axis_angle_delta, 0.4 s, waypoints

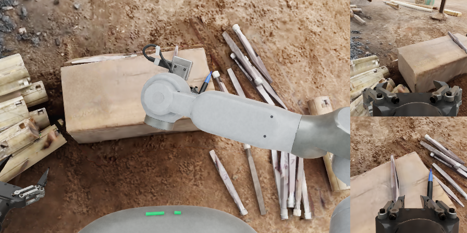R 508 -33 205, 40 -12 -91, -30 -95 -1, 33. L 300 328 248, 79 -22 -57, -27 -96 0, 97. Camera 128 -17 1258, 28 0 -96, 1 -100 0

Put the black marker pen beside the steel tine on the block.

right position: -1.7 -4.4 -0.7; rotation: -0.03 0.01 -1.00 7.0; gripper: 3.4
